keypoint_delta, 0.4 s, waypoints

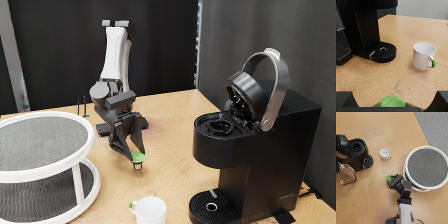R -86 519 742, 67 32 -67, -71 1 -70, 41. Camera 603, 1 45 89, 100 -1 0

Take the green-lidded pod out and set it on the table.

R499521499493501495509502509
